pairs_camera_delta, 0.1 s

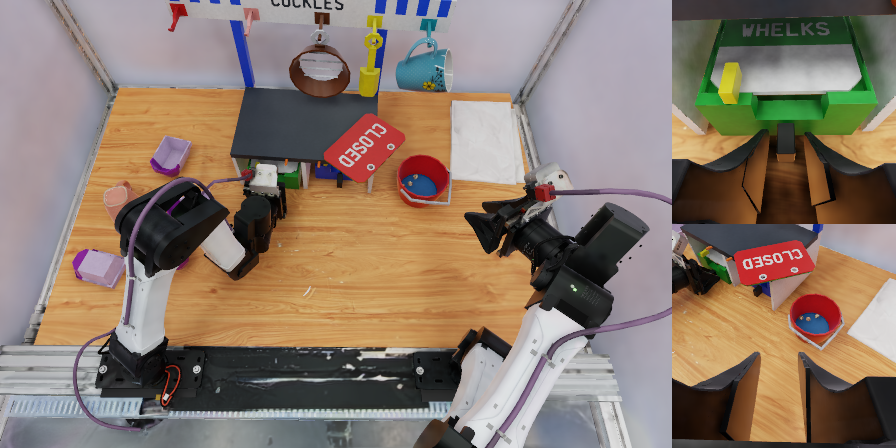R 241 -23 683, -53 -64 55, 84 -47 26, 33. L -152 -87 982, 8 -79 61, 100 9 -1, 33. Camera 855, 2 -46 -89

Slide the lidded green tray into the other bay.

R: position x=+0 y=+0 z=+0 rotation rx=+0.0 ry=-0.1 rz=-0.1 grip=+1 | L: position x=+1 y=-31 z=+12 rotation rx=+1.6 ry=+0.3 rz=-0.7 grip=+1
